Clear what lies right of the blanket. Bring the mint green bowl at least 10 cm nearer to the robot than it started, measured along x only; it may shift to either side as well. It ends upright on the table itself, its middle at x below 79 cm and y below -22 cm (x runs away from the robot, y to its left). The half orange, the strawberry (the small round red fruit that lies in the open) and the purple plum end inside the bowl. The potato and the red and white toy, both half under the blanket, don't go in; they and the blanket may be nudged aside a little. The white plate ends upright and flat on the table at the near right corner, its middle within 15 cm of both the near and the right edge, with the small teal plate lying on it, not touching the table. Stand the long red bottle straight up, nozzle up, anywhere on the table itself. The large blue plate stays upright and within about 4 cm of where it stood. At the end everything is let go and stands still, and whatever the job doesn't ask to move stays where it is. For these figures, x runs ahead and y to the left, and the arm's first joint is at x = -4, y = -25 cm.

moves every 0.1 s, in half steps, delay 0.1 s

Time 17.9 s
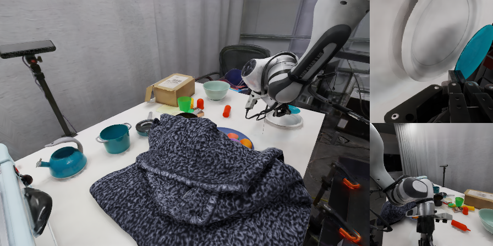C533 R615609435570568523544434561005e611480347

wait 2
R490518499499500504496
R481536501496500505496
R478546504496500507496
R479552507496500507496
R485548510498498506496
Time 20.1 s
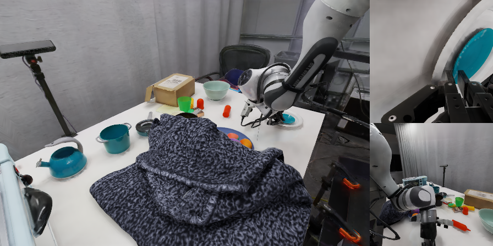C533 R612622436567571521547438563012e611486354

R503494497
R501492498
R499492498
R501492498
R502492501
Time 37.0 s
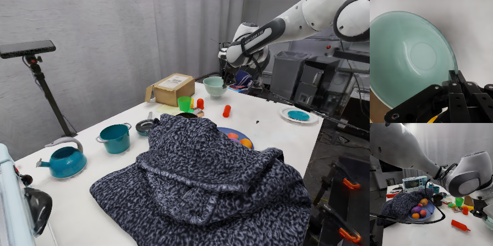C533 R553599495484592535539538416004e612503370

R564446337496518499496
R568452322494520500496
R570472314494520500496
R568486313496520501496
R564500319498520501496
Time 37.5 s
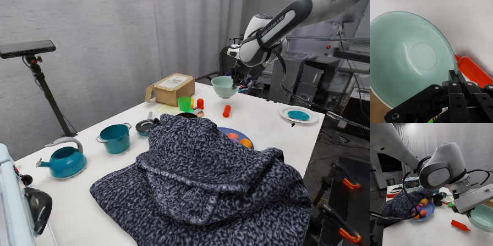C533 R562593469489593535530537412004e616483353

R560508321498520501496
R554510328498518501496
R550508333499518502496
R548504339499518504496
R545502342499520504496
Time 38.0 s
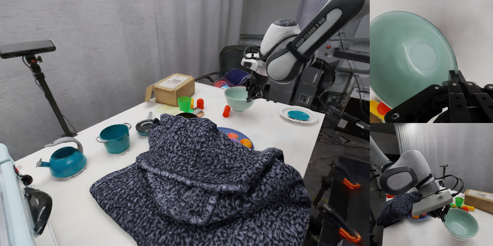C533 R572598437494594535521535409004e624470337

R543500350501520504496
R543496358500520506496
R531504401500516506496
R522512442500512506496
R512516487503508505496
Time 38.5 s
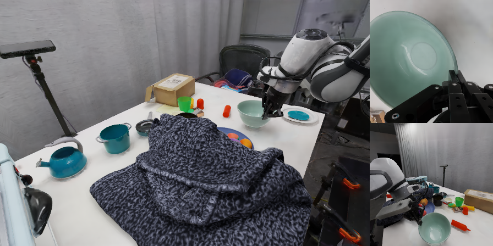C533 R578602411496594534514534407004e633465328

R505520514506506502496
R500518531506506500496
R498520539506504500496
R497512543504504499496
R498508543505504497496
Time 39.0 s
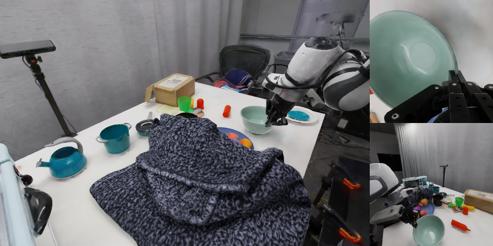C533 R580606405494594533511534407004e634464328

R500506544505504495496
R500506544505504495496
R500506544504504495514
R500508544504504495500
R499508541504504495515
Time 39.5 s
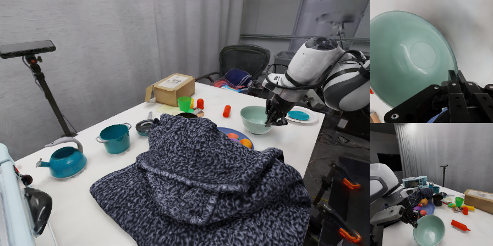C533 R580607406494594534511534407010e633465328

R497502534503502497505
R494496523502502501516
R495492511501502502514
R498492499501500502511
R500494494
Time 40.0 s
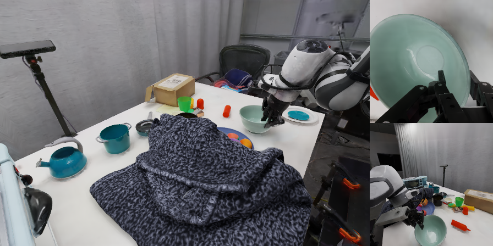C533 R579608412497593535510536407034e629466331

R500496492
R502496492
R502496492
R503496490
R505496491
R504496493
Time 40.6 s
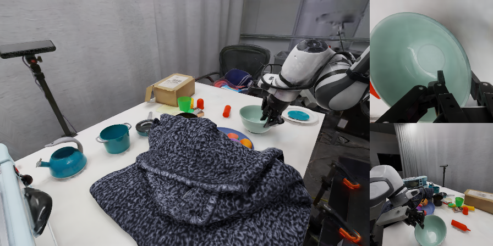C533 R579608412496593536510536407034e629466331

R504496493
R501498496
hold
hold
hold
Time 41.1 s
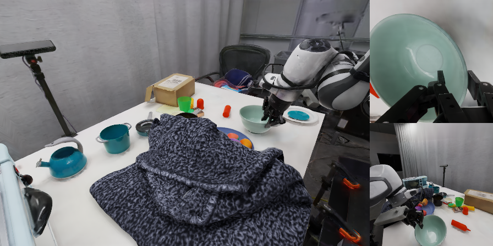C533 R579607411495593536510536407034e631466330

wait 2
R501472490499496498500
R503442480497492495500
R494418467494482490532
R486404455491476487532
R462420450484454477529
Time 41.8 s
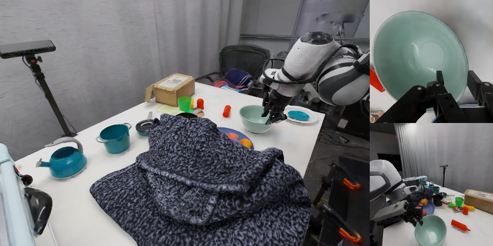C533 R579601410496593535515536408042e635464327

R441444451478434467519
R419472457476420460509
R400488470474414458500
R389502480475412456500
R385514489473410453500
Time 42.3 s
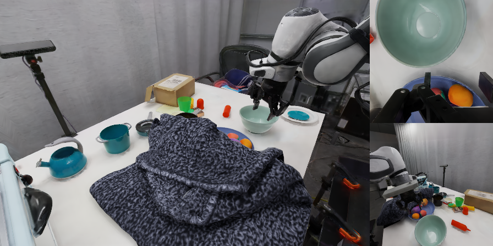C533 R568591401502597524557519420066e639463322

R386530493474410451500
R385544495474410451500
R390562494474410451500
R392574491472410453500
R403580492473418455500
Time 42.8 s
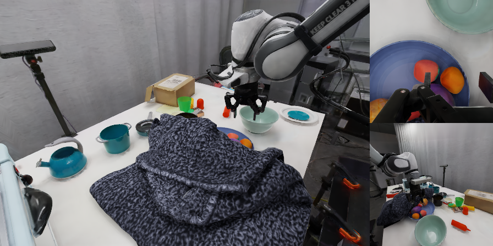C533 R549594398520596517594486469066e618469325

R411582490472424459500
R435566495479450471500
R455546496484470483500
R474528497488486492500
R485516496489494495500
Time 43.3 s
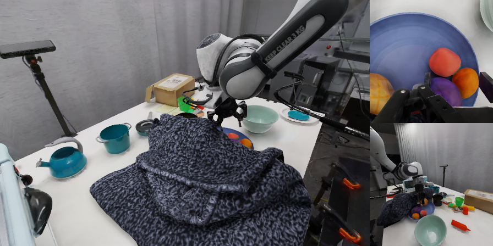C533 R540603398531593519595469499066e603477328

R488512490488496497500
R490512491488498497500
R489516489490498499500
R491516493494500500500
R495512495
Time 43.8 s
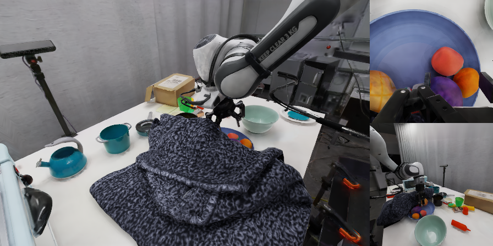C533 R538604398532594515594467503066e601479329

R497506497
hold
R499496498
R502496499
R502496499
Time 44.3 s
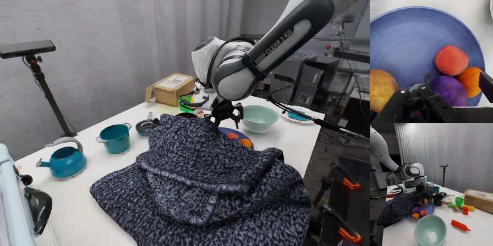C533 R538605397532594515594467503066e600480329

R504496499
R504496499
R504496499
R502496499
R502496499
R502496499
R502496499
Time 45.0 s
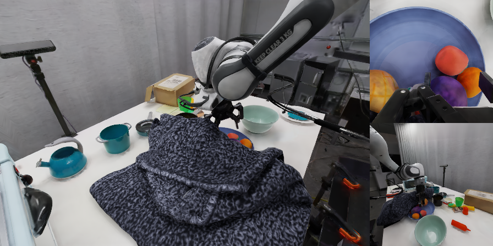C533 R538605397532594515595467503066e600479329

R502498499
R502500499
R504500499
R504502499
R504502499
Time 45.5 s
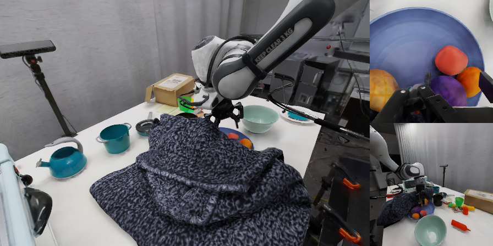C533 R538605397532594515595468503066e600479329

R504502499
hold
hold
hold
hold
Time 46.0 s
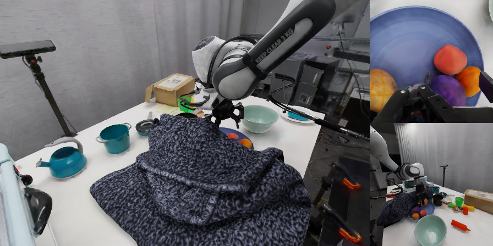C533 R538605397532594514594467503066e600479329

hold
hold
hold
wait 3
R508524508500500500509
R519548515500500500509
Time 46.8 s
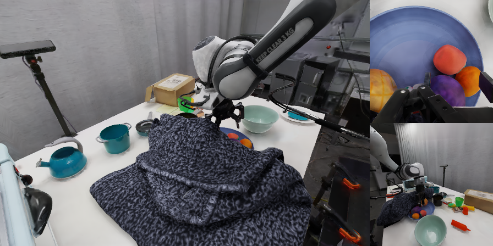C533 R539605397532594514594467503067e600479330

R522562518499500502507
R521570522
R515568521
R510562517
R506556514
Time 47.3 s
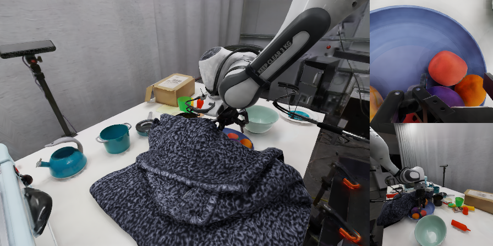C533 R544614399532594514595468501075e599481331

R505554514
R501540513
R497528512
R495518511
R493512509
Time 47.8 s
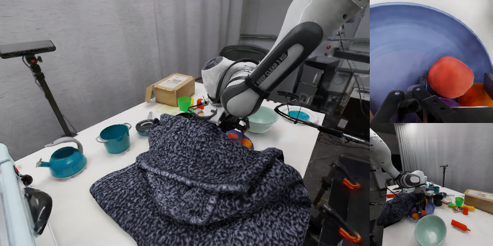C533 R545620400532594514595468502075e597483333

R493510509500496500460
R494508507500496500460
R495506505501498498460
R495504505501498498460
R495500503501498498460
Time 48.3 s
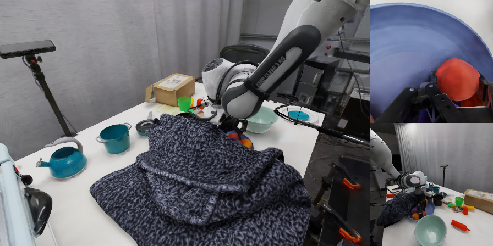C533 R545621401531594514595468503048e596484333

R497500503501500498460
R501474502501500498460
R507448504501500498460
R516414509
R528382512
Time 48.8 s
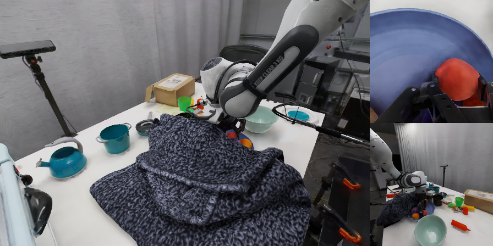C533 R543619402531594515595468503048e597483333

R534374511
R537380508
R534414499
R529450491
R525476486
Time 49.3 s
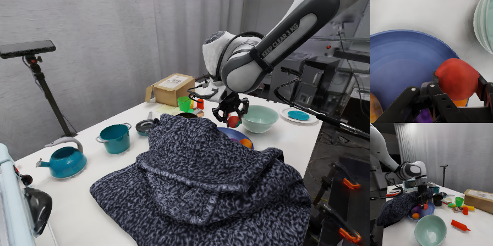C533 R545602406530594515595469503048e604477331

R525490484
R523492484
R523490485
R518490486
R513488489
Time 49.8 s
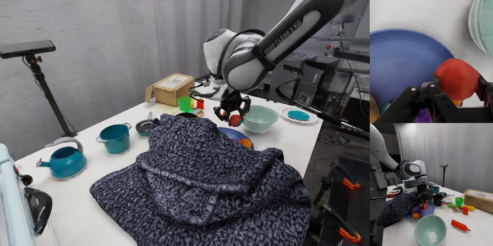C533 R547601405532594515595468503048e605476331

R507490491
R502492494
R499498496
hold
R498504501
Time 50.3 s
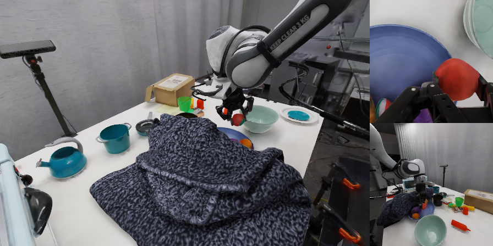C533 R548600404531594514595468504048e607475330

R499504504
R498502506
R498502506
R497502503
R497502503
R495504503
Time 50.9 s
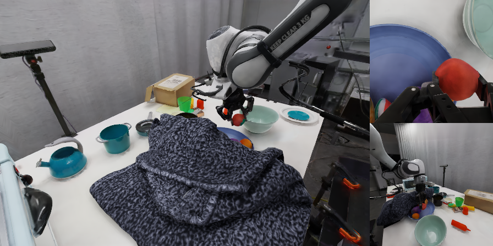C533 R549600403532594514595468503048e607475330

R497504503
R497504503
R497502503
R497502503
R497502503
R497500503
R495500503
R495500505
R495500503
hold
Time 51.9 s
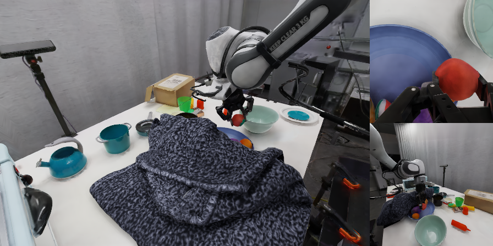C533 R548600404532594515594467503048e607475330

hold
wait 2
R522482517499526512490
R543466531500554523490
R570460548499578533490
R586460557498592543490
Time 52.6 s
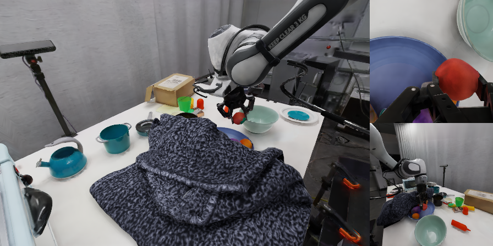C533 R551599407530594512595471489048e608475331

R597472556497598547490
R601486548497600549490
R588512533498590545490
R573532522500580539490
R545566502498554529490
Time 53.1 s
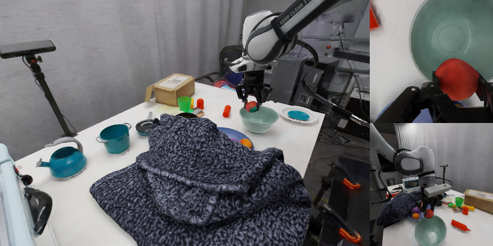C533 R568596423510599502577493436048e617471335

R524590490499530518490
R504596485499514512490
R495598486498506508490
R492582490498502506490
R495568495498500506490
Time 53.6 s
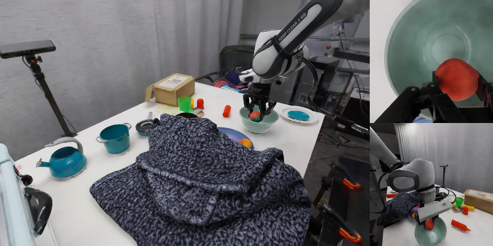C533 R573610423503600500564499423048e615474339

R497540497498500506490
R498520499498500508490
R496504501500500508514
R494498500500498508508
R494498498498498508517
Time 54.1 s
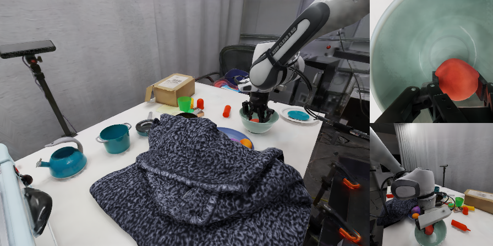C533 R573617423504600501563498423055e612477342

R495498496498498508511
R497498497498498508509
hold
R499496498
R499496496
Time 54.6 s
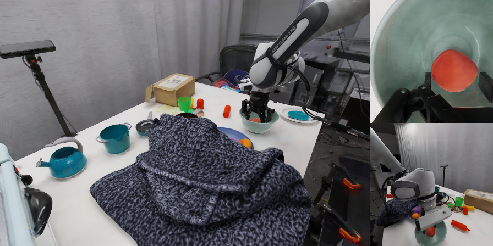C533 R573618423501600500564500423066e612477342

R499496496
R500496494
R502498494
R504500495
R505502495
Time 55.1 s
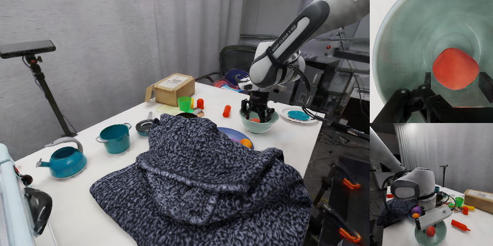C533 R572617423500600500564500423066e613477342

R504502495
R503500497
hold
hold
hold
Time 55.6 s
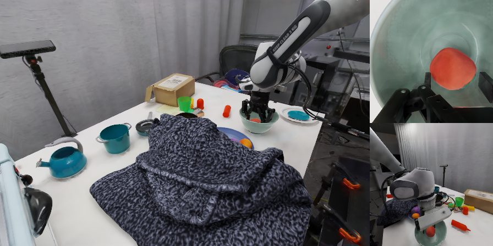C533 R573617422500600499564500423066e613476342

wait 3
R501468502499502498500
R501436502497502495500
R499400498494504490500
R498376493491504487500
R473388463485508477500
R449410436480512467500
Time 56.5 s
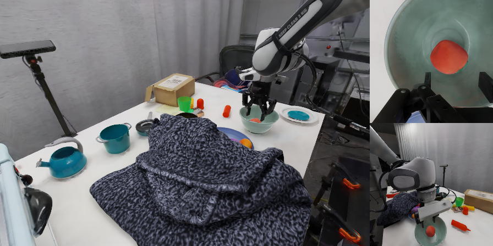C533 R571603421501600495564496423066e617473338

R426450413476516460500
R410484405475516454500
R408518406475516449500
R409546415475516447500
R423562439480514451500
